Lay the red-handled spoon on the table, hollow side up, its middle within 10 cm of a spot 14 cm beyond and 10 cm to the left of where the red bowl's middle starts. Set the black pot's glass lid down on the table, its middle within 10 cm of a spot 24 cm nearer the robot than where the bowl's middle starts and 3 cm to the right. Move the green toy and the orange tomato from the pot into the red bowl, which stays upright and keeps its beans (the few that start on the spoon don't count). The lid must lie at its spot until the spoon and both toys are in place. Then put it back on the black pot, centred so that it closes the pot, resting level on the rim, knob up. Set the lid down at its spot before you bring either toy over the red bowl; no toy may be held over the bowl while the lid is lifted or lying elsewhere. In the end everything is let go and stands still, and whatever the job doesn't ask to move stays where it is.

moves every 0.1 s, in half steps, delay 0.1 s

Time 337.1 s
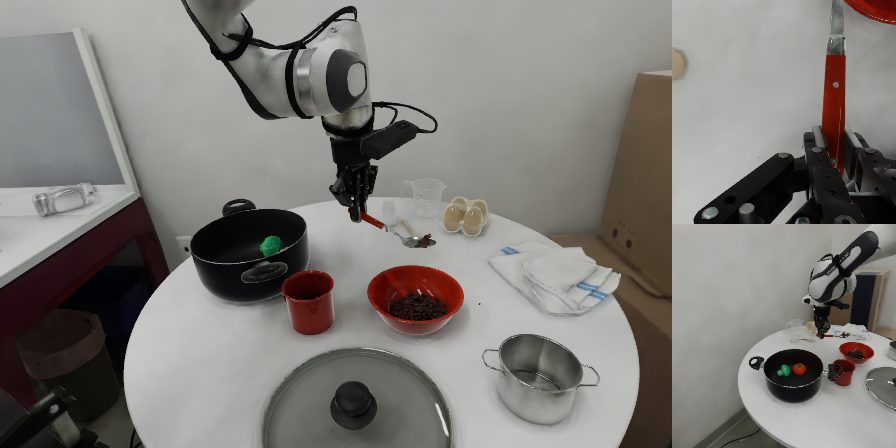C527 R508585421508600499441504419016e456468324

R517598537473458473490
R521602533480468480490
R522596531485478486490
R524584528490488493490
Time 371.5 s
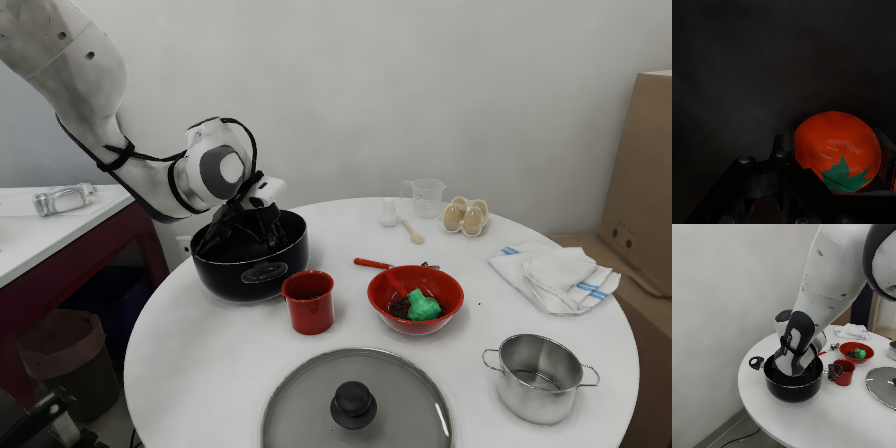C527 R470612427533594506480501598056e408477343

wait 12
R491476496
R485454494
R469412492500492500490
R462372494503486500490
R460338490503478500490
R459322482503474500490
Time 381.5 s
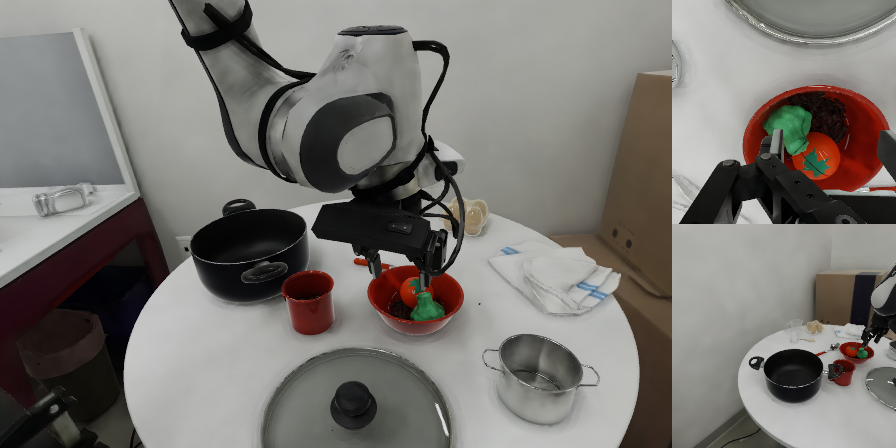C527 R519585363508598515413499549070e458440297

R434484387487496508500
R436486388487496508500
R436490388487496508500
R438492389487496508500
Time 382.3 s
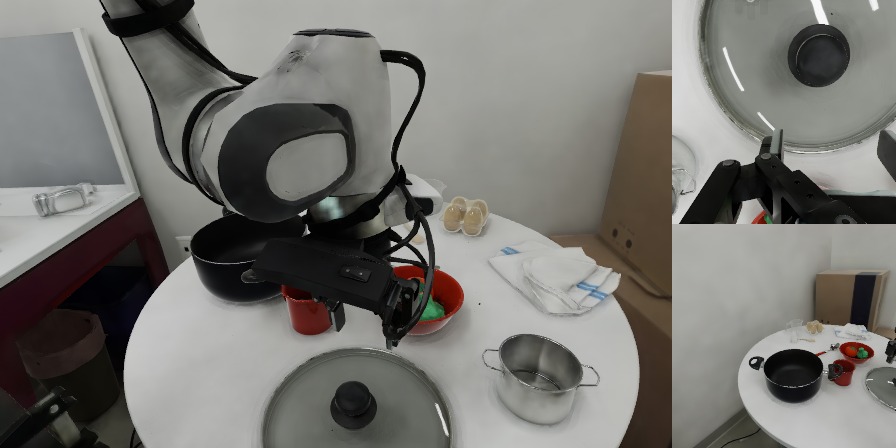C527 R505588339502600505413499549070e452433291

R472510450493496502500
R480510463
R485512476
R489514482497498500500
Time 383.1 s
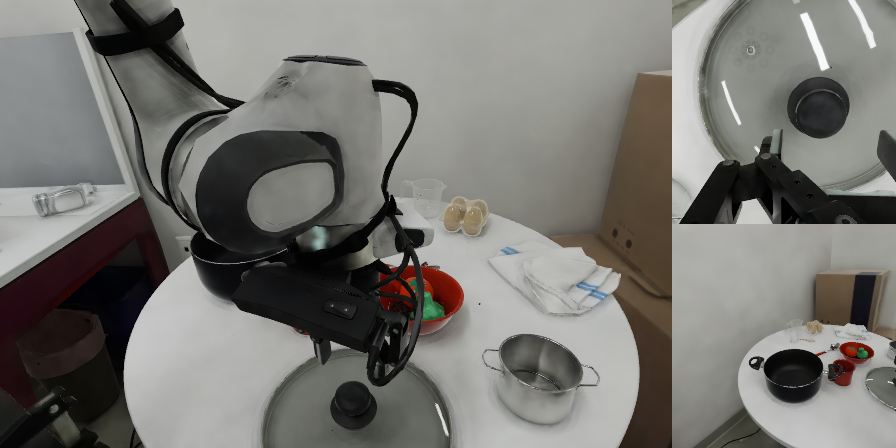C527 R501593331499600501413498549070e453433291

R496516492
R498510493
R499506494
R499504494
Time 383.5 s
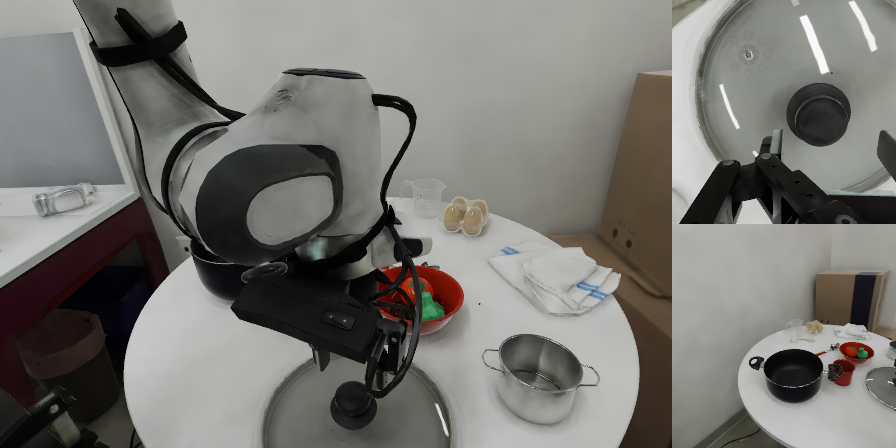C527 R500594330498600501413498549070e454434292

R499502494
R499502494
R496502495
R497502498
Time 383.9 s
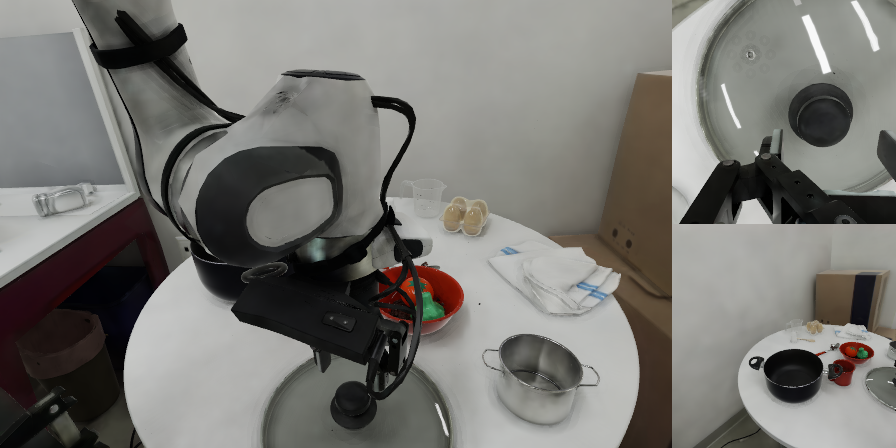C527 R501594330499600500413499549070e454434292

R497500498
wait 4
R501514498
R500528500
R500538500
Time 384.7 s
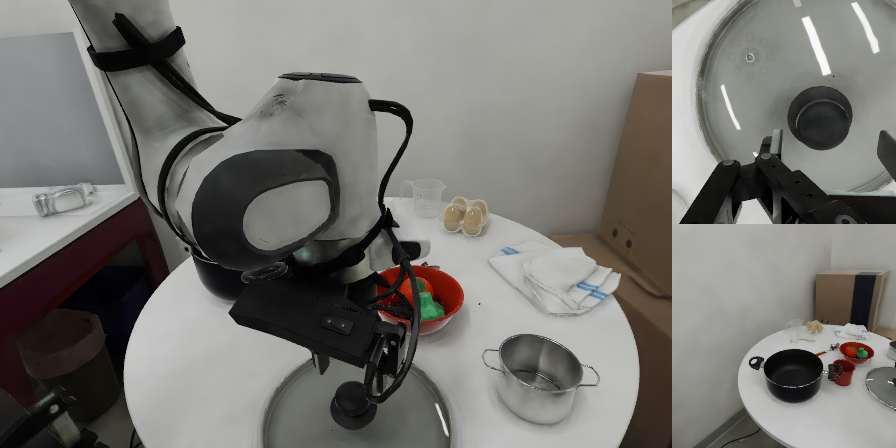C527 R500595330499600500412499548070e455435292

R500536500
R503534502497500500494
R506530505497500500494
R508526509498500499495
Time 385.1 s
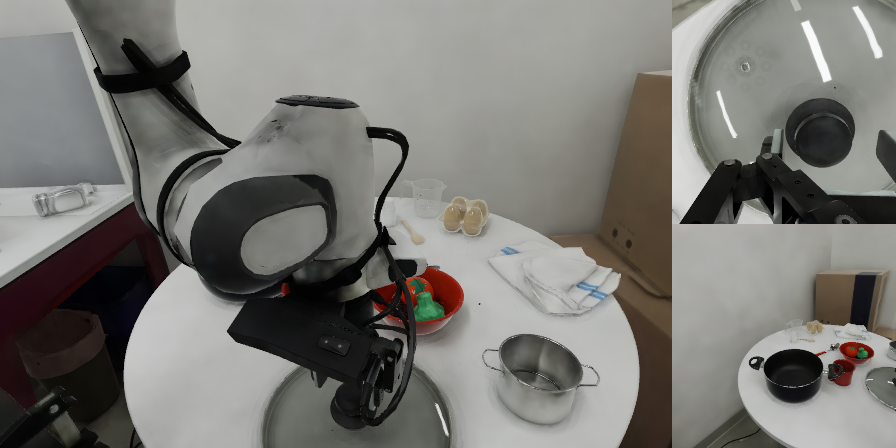C527 R499600329499600500412499548064e457438294

R510526510
R508526509
R510528507
R510522507
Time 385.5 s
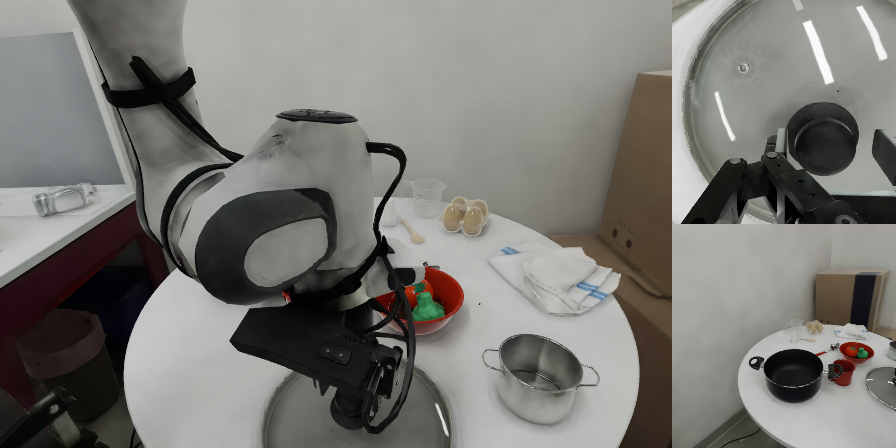C527 R499602329500600500412500547064e458439296

R510516507
R508510509
R508506509
R507504508
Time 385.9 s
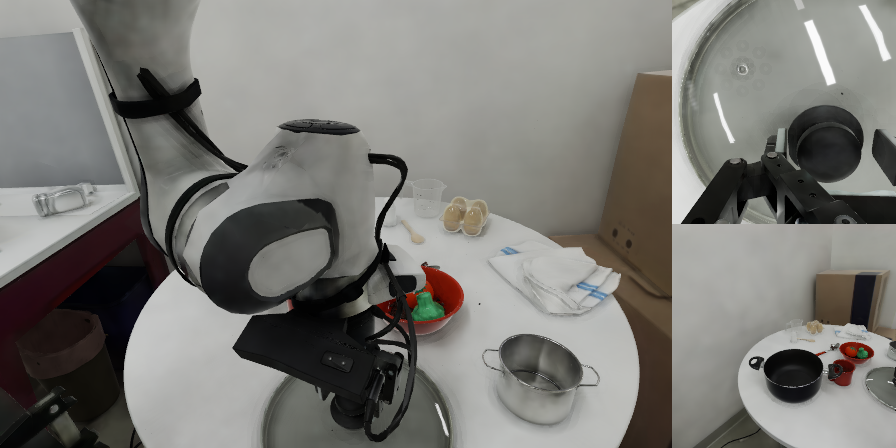C527 R500604329500600500412500547064e459441297

R504504505
hold
R500502500499502502460
R498500499499500502460
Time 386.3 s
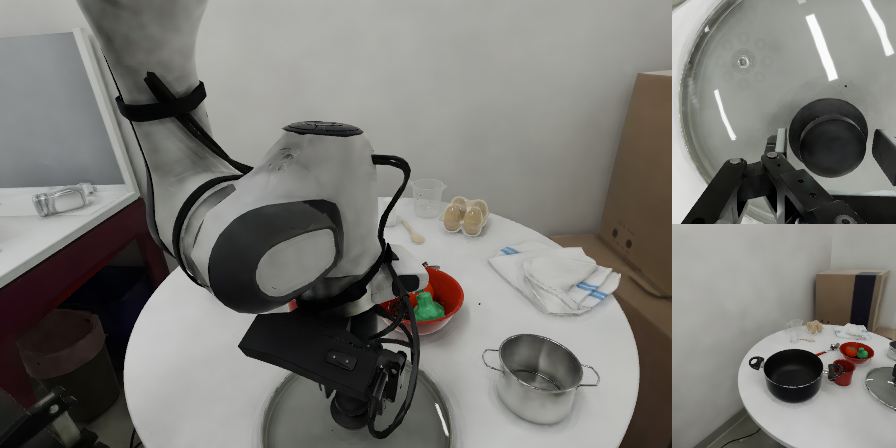C527 R501605330500600500412500548062e460442298

R498498499499500502460
R497498498499500502460
R497498498499500502460
R497498498499500502460
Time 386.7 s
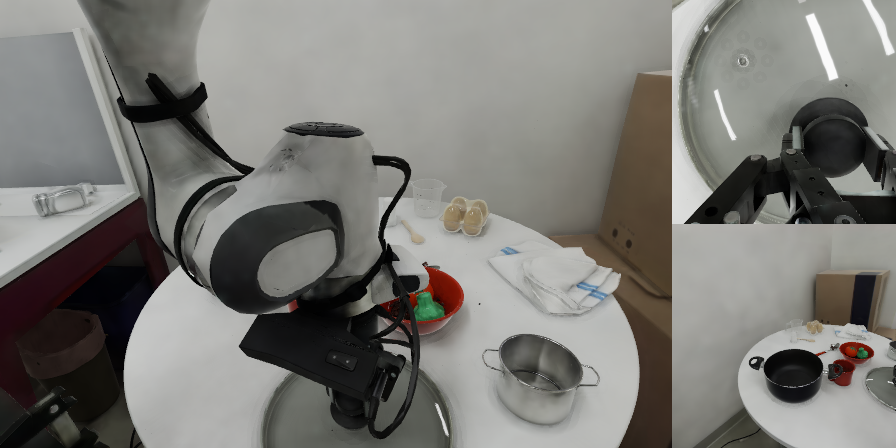C527 R501605330500600500412500548045e460442298

R497498498499500502460
R497498498
R497498498
R497498498
R497498498
R497498498
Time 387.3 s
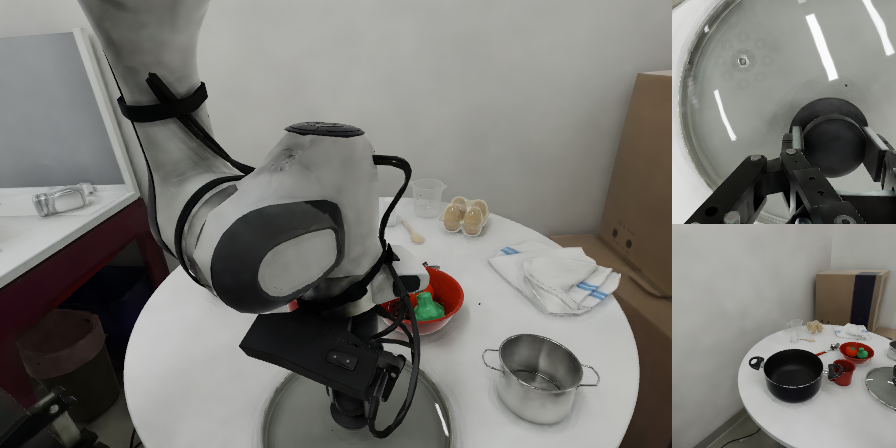C527 R501605330500600500412500548045e460442298

R497498498
R497498498
hold
hold
hold
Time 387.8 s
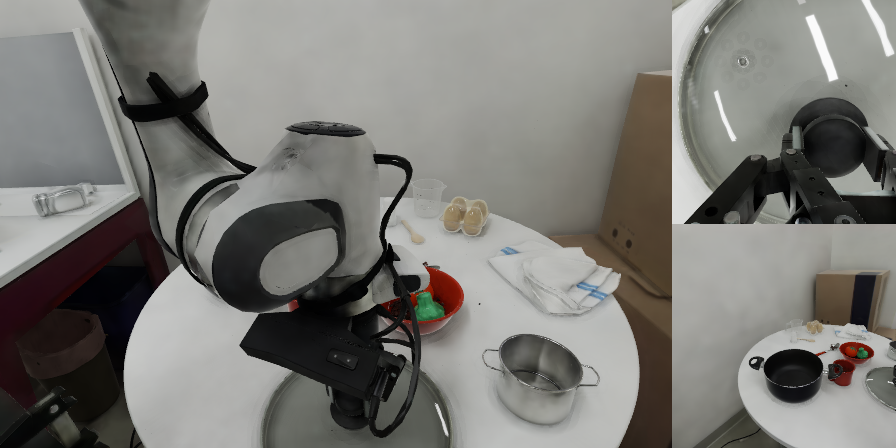C527 R501605330499600499412500548045e460442298

hold
hold
R495470496
R492442494
R492394494
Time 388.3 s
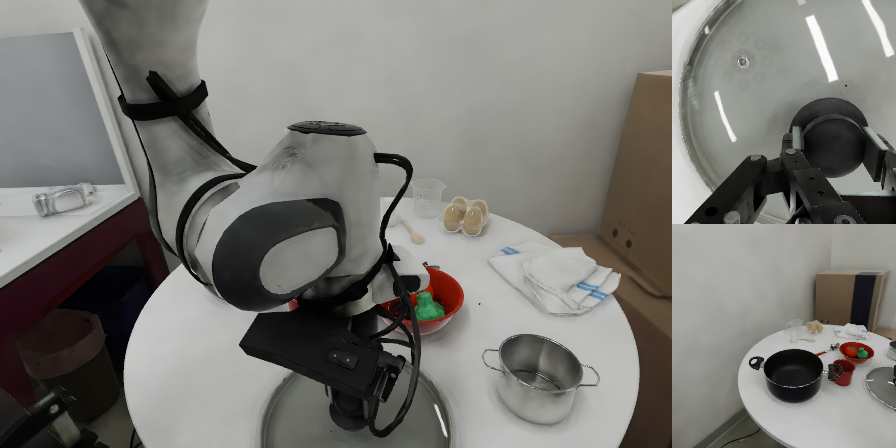C527 R500604329498600498412499548045e459441297

R496352499
R500318503505500496490
R503350502506500495490
R503348500506500495490
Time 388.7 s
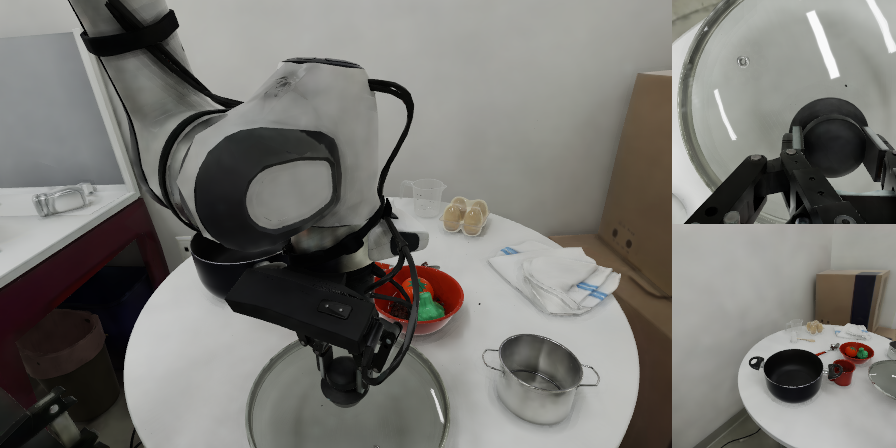C527 R499589329497600497412499548045e450431291

R487360520506498495490
R475362547505498496490
R465394574506498495490
R459426592508498496490
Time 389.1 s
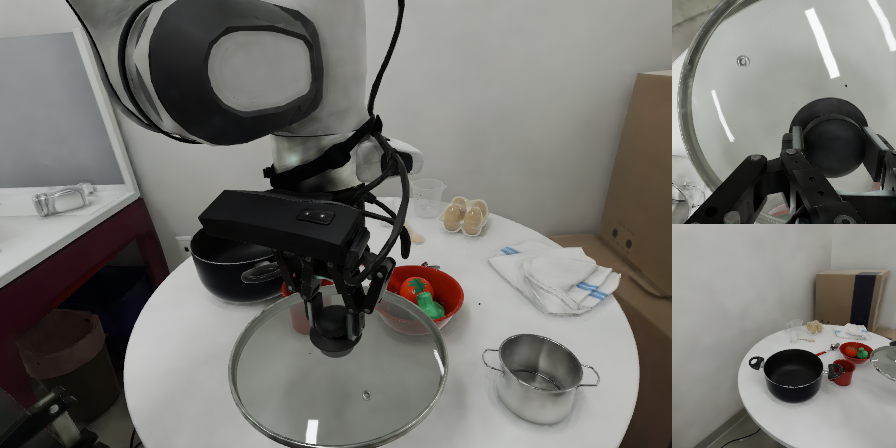C527 R496569332498600497412499548044e436422283

R456458599508500496490
R468478581507500498490
R473486584
R476488589
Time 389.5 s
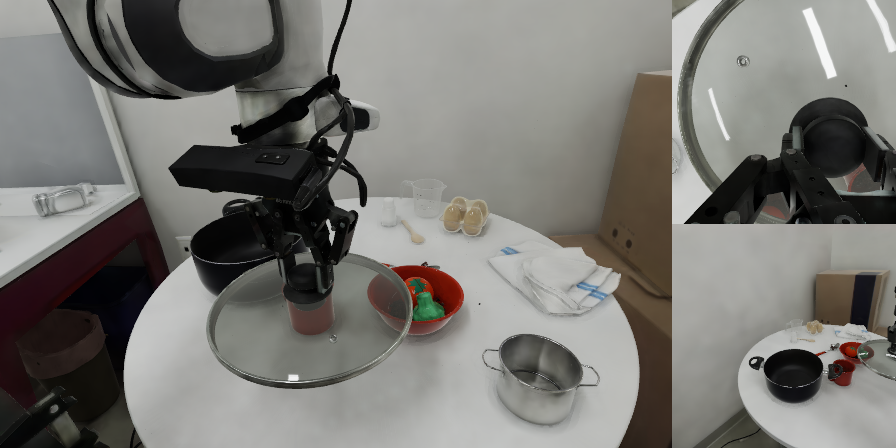C527 R489565342498600497412500547044e431420282

R477488602504502498490
R484490593
R485492598
R485494601
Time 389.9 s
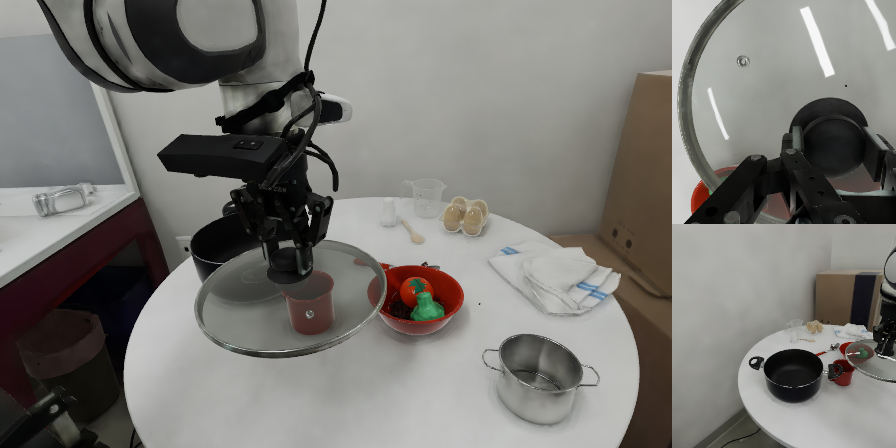C527 R483565351498600497412500548044e430421285

R479494609
R486494596505500496490
R483494600507500498490
R481494603
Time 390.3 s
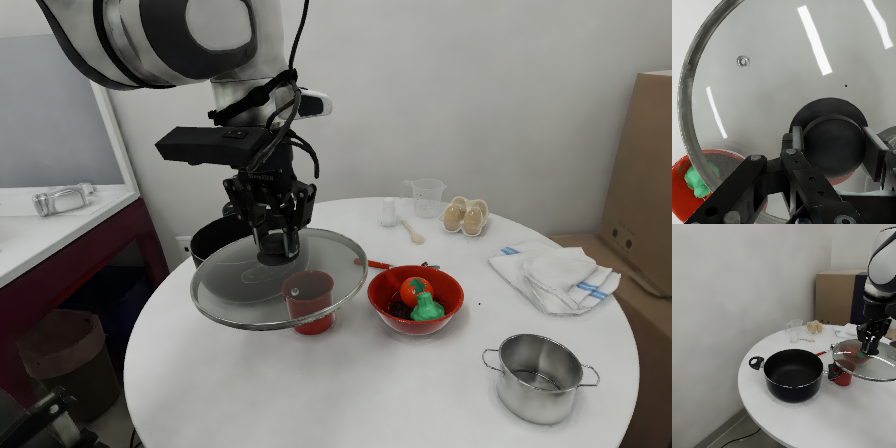C527 R477564363498600498412500548044e431422289

R476494609
R483494597
R479496602
R478496603
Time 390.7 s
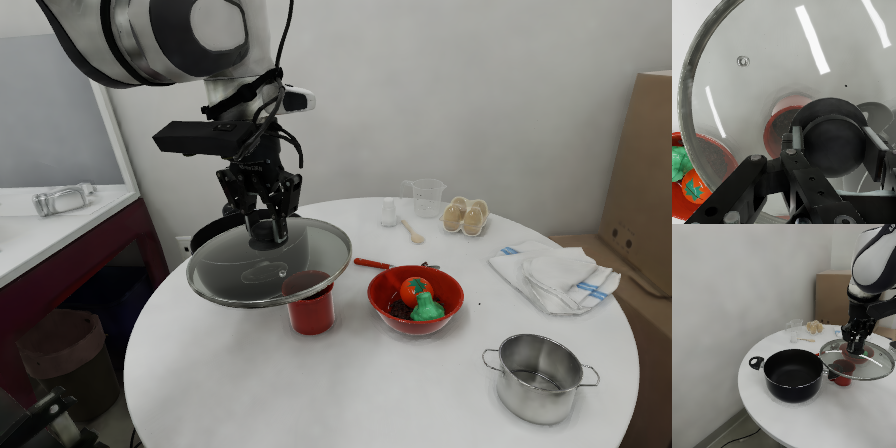C527 R472564372498600498412500548044e432424293

R474496613
R479496599
R477496602
R476496607
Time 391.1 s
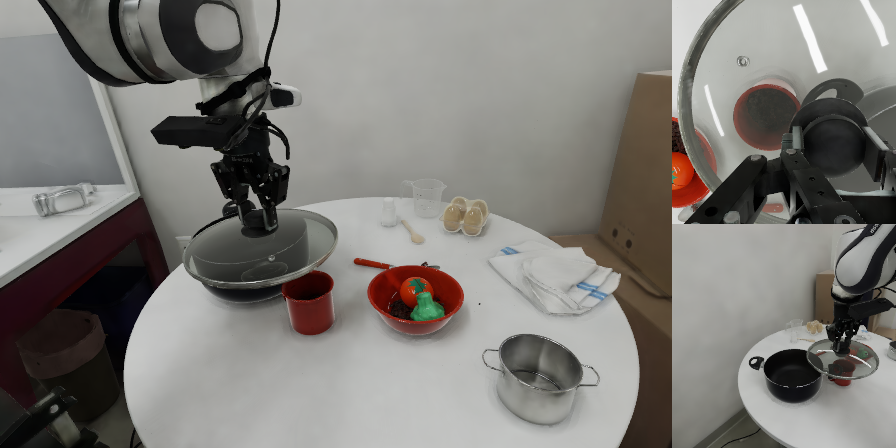C527 R467564383499600498412500548044e433426298

R473496614
R478496601
R474496605
R473498607
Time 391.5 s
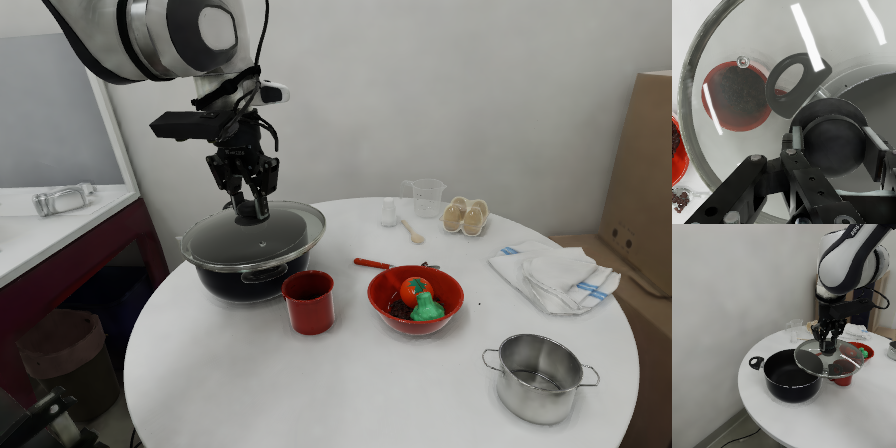C527 R462564393499600498412500548044e433429303

R467496615
R474498603
R471502603
R475506598
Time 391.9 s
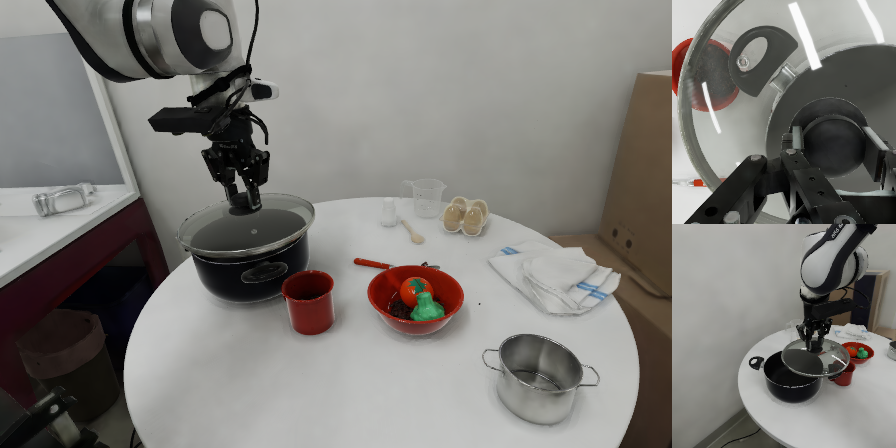C527 R456564405499600498412500548044e433433310

R477508595
R481508590
R484506583
R491502566
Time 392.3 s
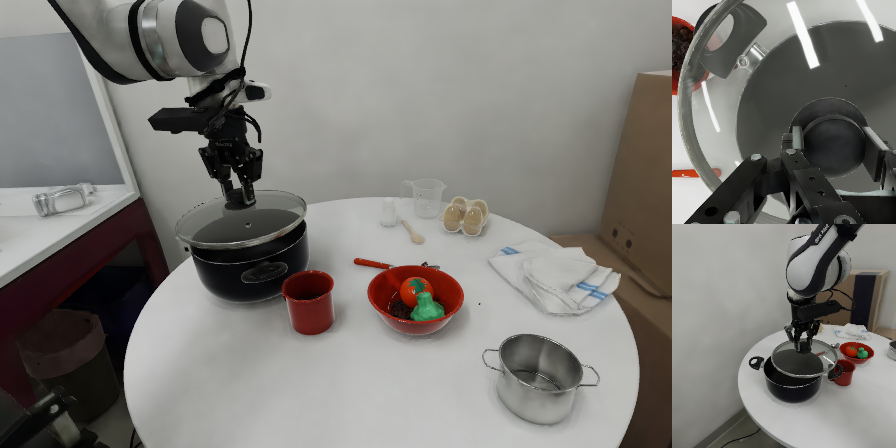C527 R452565413499600498412500548044e433437314

R496506556
R499510549
R499512544
R499514544
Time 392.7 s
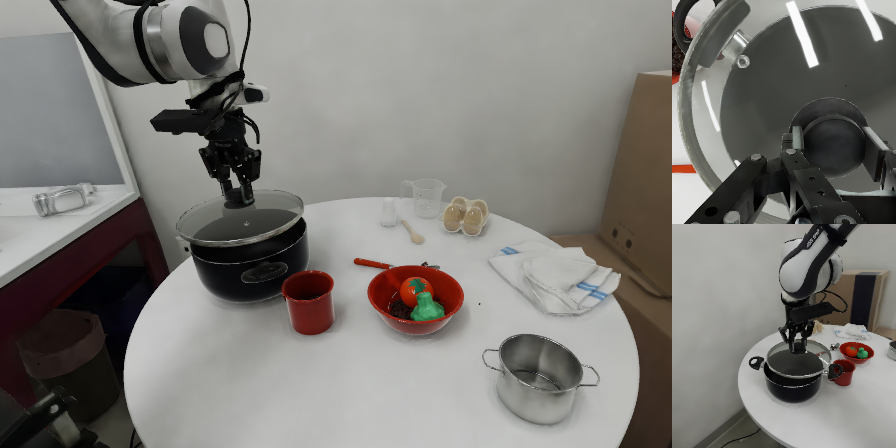C527 R450567417499600498412500548044e434440317

R498514543
R498512543
R498512543
R502506541
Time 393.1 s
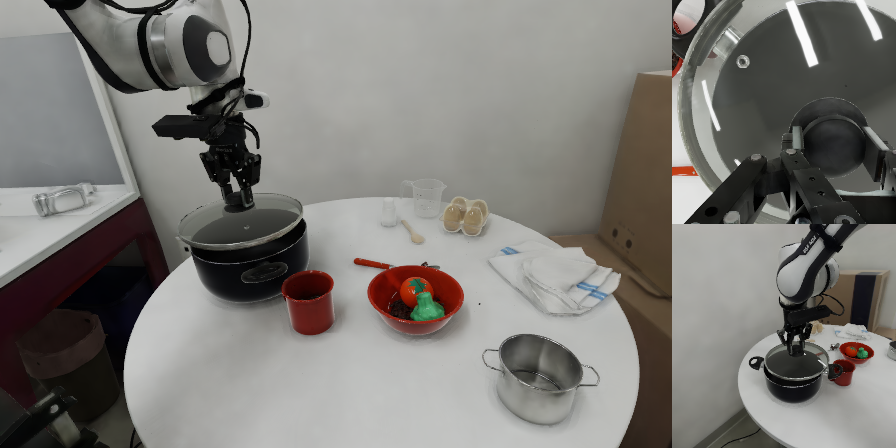C527 R450569418498600497412500548044e434442319

R504502538
R507498535
R506496532
R505496531
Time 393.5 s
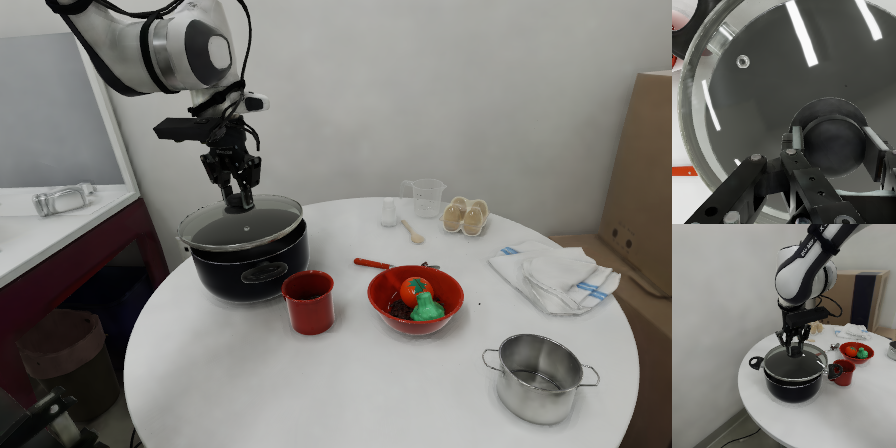C527 R449570419498600498412500548044e434443320

R503498527
R500500520
R500502513
R501504506
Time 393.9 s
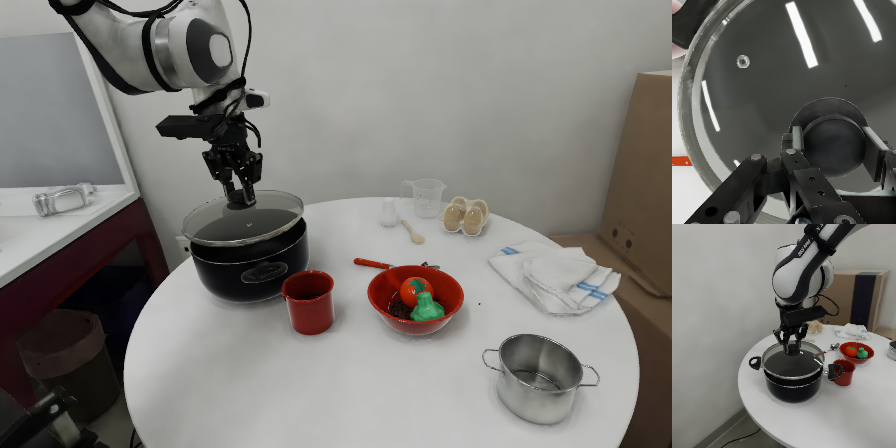C527 R450570423499600499412500548044e434444321

hold
hold
hold
hold
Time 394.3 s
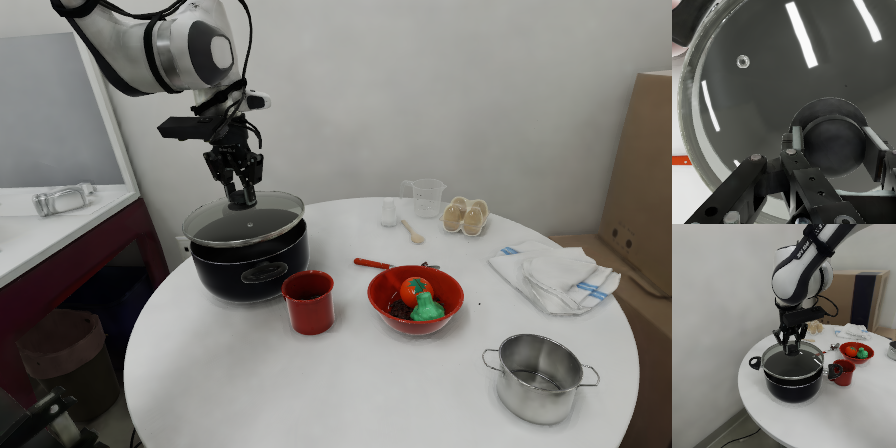C527 R450570423499600499412500548044e434444322

hold
hold
R500514497
R501528496
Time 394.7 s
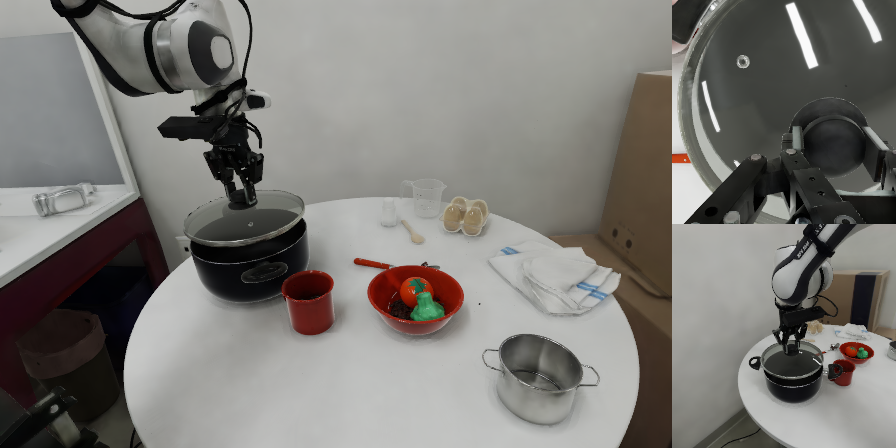C527 R450570423499600500412499548044e434445322

R501530496
R501534496
R501530496
R500524497
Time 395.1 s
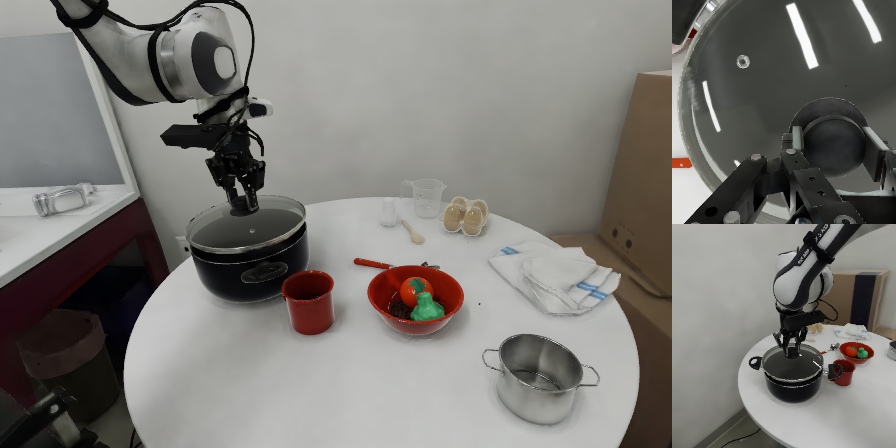C527 R450574423499600500412499548044e435446323

R500516497
R498510499
R498506499
R500504500
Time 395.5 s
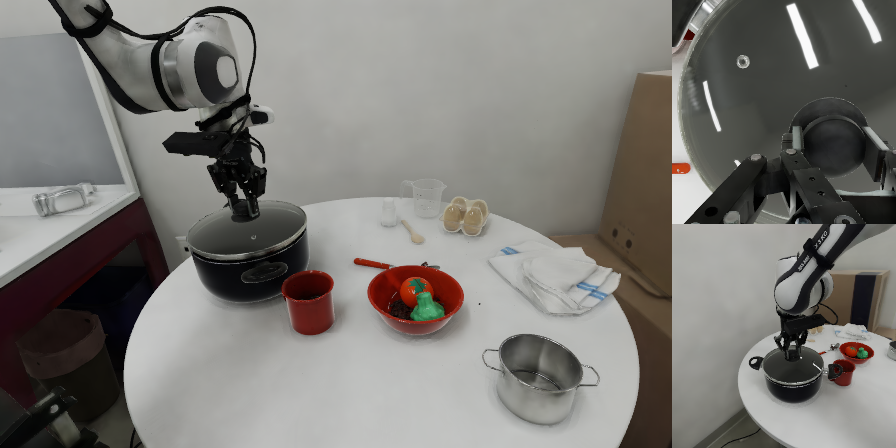C527 R450577423499600500412499548044e435447324

R500508500
R500512500
R500516500
R500518500
R500514500
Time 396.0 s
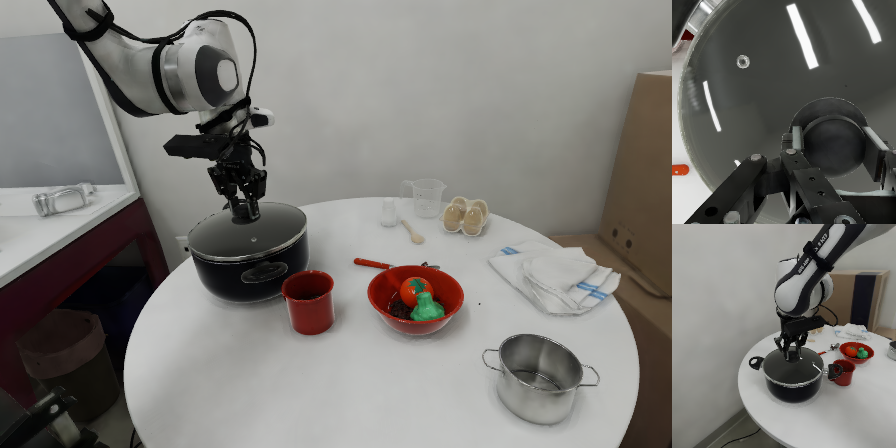C527 R450578423499600500412499548044e435448324

R500510500
R500504500
hold
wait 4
R500502500500500500528
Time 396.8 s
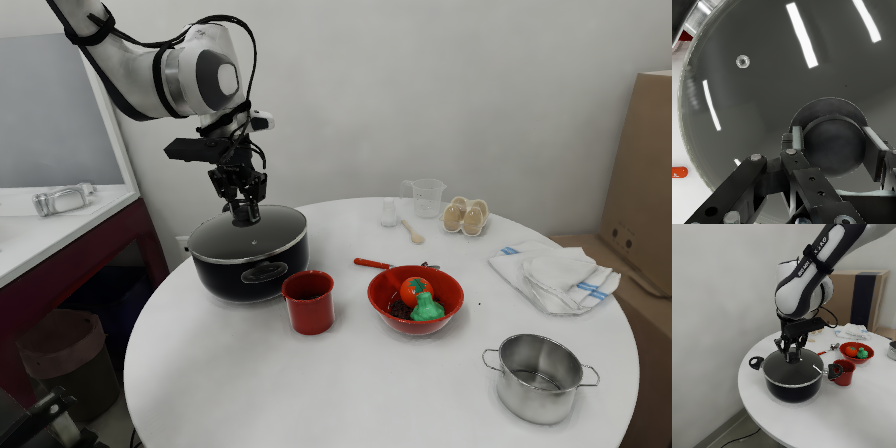C527 R450579423499600500412499548044e435448325

R500502500500500500528
R500502500499500502528
R498504499497500500521
R498506496497500500513
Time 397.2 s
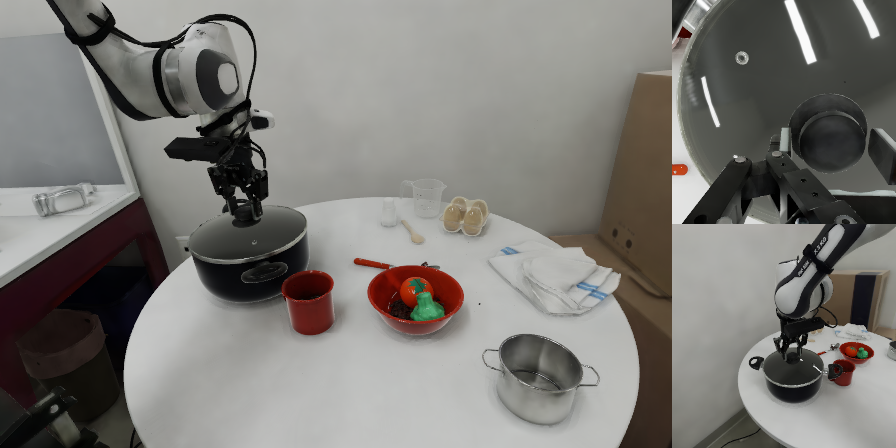C527 R450579423500600501412499548064e435448325

R499506494
R499506494
R499506494
R500504497
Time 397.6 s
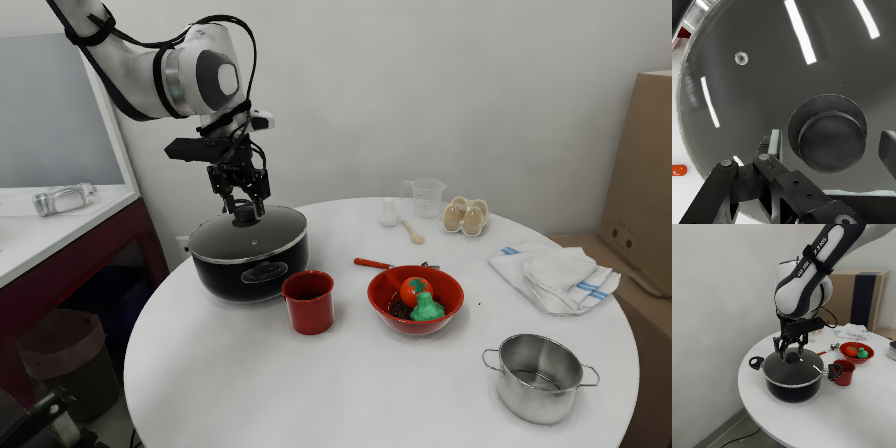C527 R450579423499600500412499548072e435449325

R500500497
hold
hold
hold
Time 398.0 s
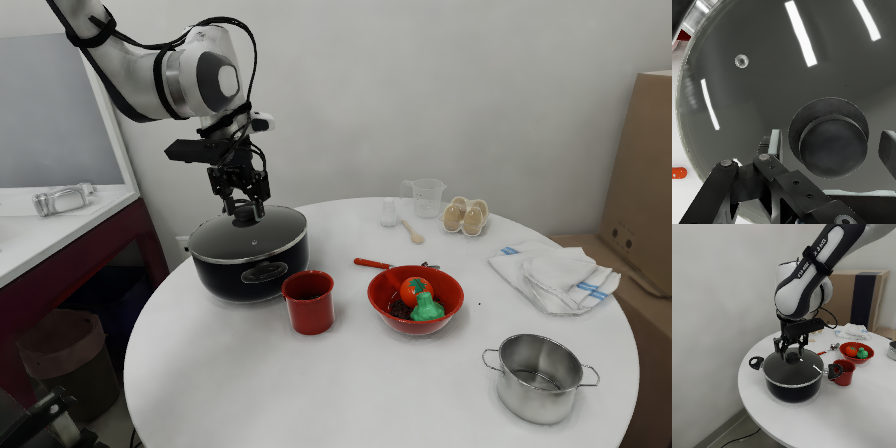C527 R450580423499600500412499548072e435449325

R500474500
R500452500
R498412499500500500511
R496376495500500500511
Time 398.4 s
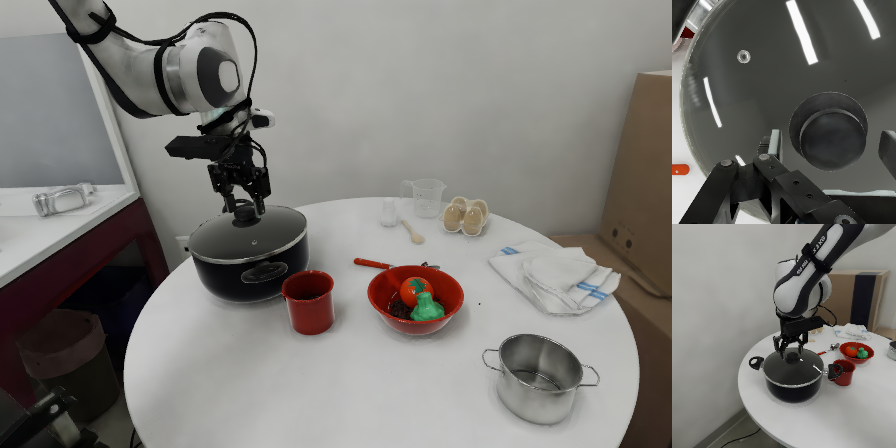C527 R451578424500600499412500548073e435448325

R493360492500500503515
R491358488500500503506
R491400486501498506505
R491444486
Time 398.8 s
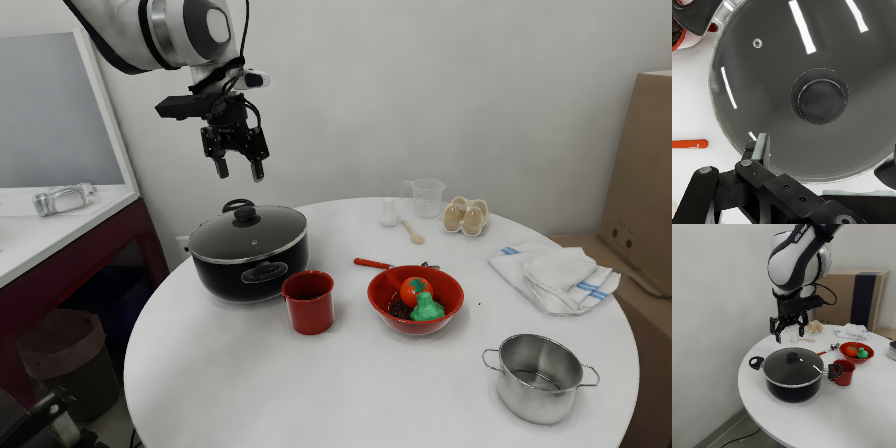C527 R451559425502600499413502549088e432441320

R491482486501496506500
R491502486501496506500
R491506486501496506500
R492504487501496506500
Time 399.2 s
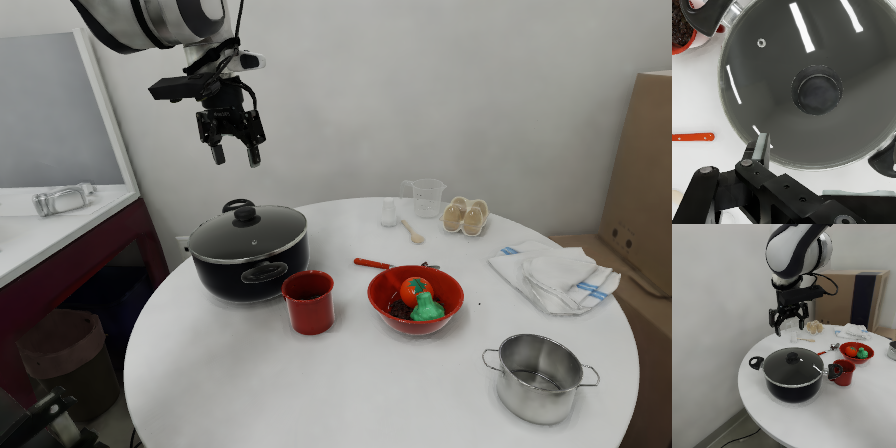C527 R451554424502600499413502549088e431439317

R493500490501498506500
R496498495
R500494497
R498494499
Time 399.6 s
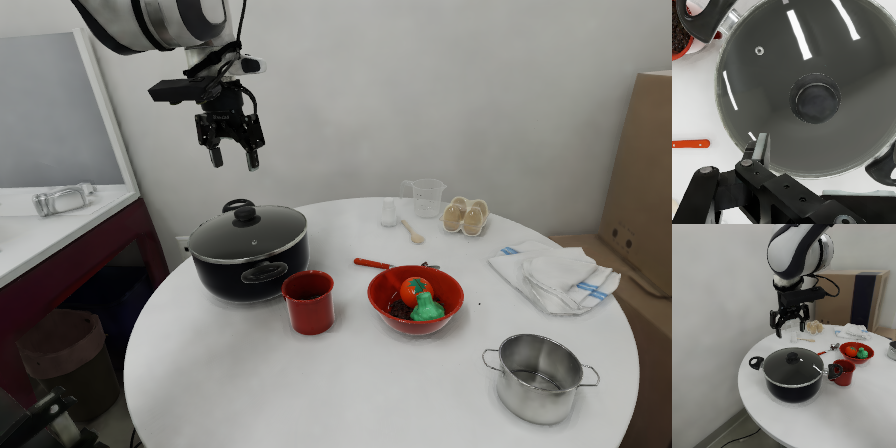C527 R450555423499600498412500548088e432439317

R498494499
R497496500
hold
hold
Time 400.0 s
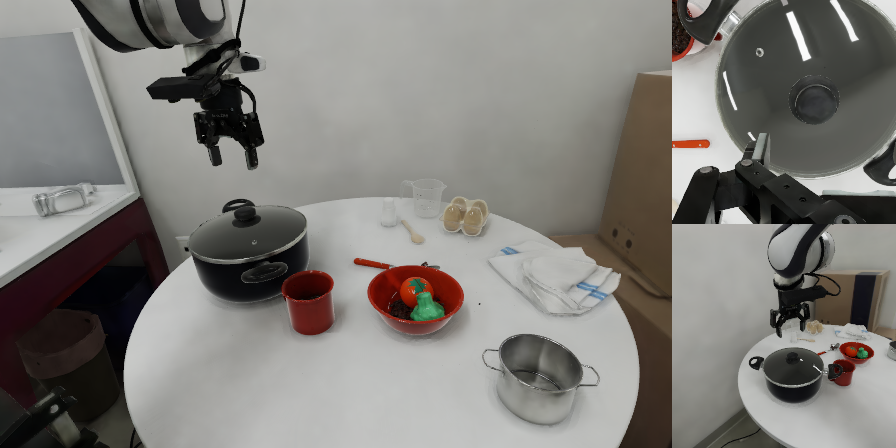C527 R450555423499600499412500548088e432438316

R502502504
R503502502
R503502502
hold
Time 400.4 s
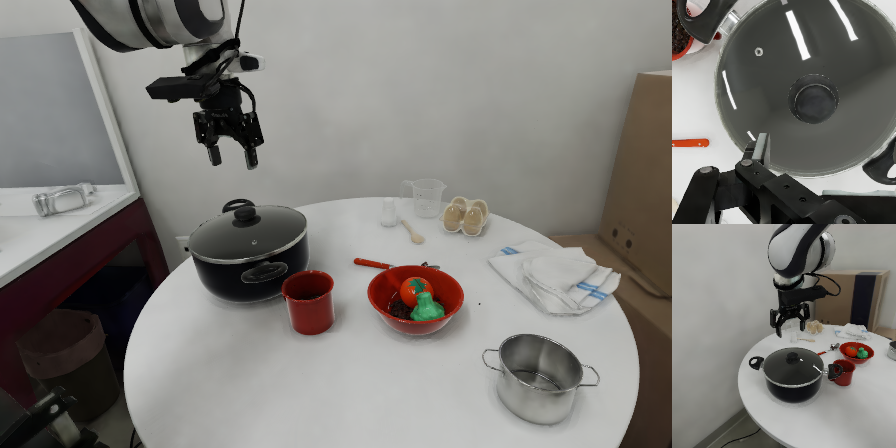C527 R450554423499600499412499548088e431438316

hold
hold
hold
hold
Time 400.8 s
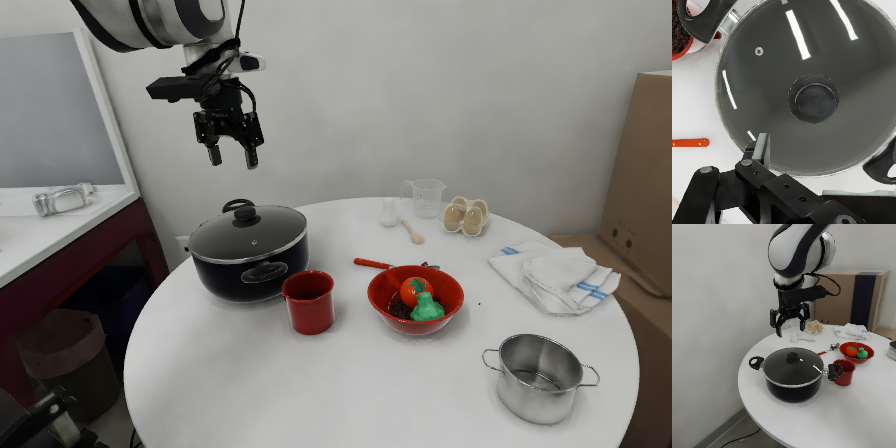C527 R450554423499600499412499548088e432438316

hold
hold
hold
hold
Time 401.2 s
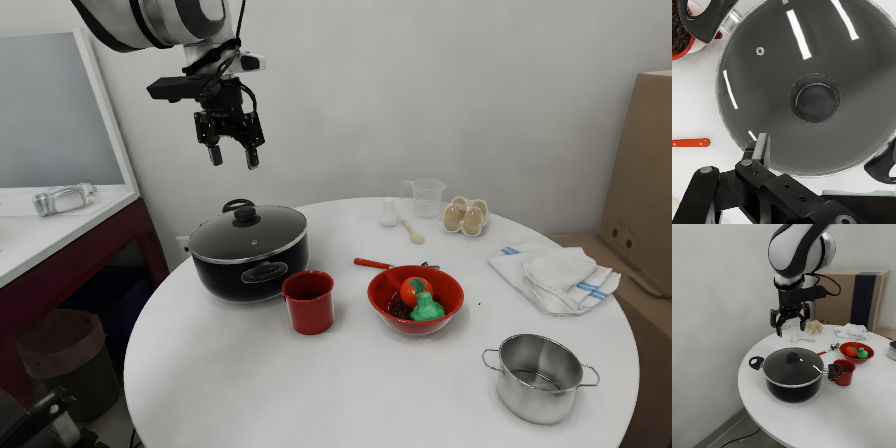C527 R450554423499600499412500548088e432438316

hold
hold
hold
hold
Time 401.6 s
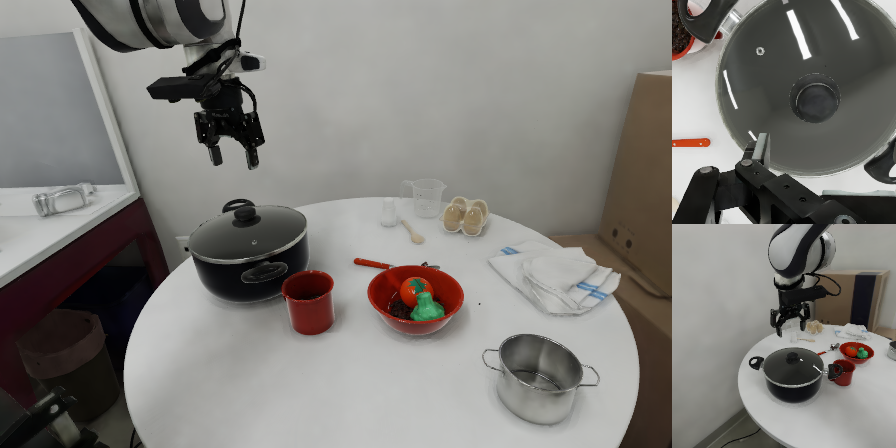C527 R450554423499600499412500548088e432438316

done
